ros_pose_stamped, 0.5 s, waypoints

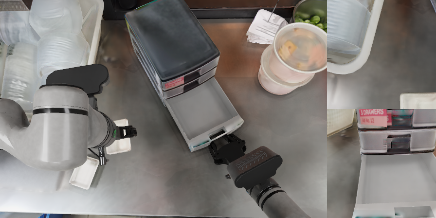R 325 -105 24, 72 38 -58, 48 -88 1, 33. L 303 141 127, 22 4 -98, 20 -98 0, 55. Camera 147 -3 713, 36 6 -93, 3 -100 -5
right_pose: {position: {x: 0.3252, y: -0.1051, z: 0.0242}, orientation: {x: -0.862, y: -0.220, z: -0.443, w: 0.110}}
right_gripper: {position: 0.0327}
left_pose: {position: {x: 0.3030, y: 0.1414, z: 0.1275}, orientation: {x: -0.989, y: -0.099, z: -0.110, w: 0.010}}
left_gripper: {position: 0.0550}

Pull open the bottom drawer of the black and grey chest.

right_pose: {position: {x: 0.3106, y: -0.1126, z: 0.0289}, orientation: {x: -0.862, y: -0.222, z: -0.442, w: 0.108}}
right_gripper: {position: 0.0241}
left_pose: {position: {x: 0.3315, y: 0.0763, z: 0.1172}, orientation: {x: -0.983, y: -0.144, z: -0.112, w: -0.009}}
left_gripper: {position: 0.0433}
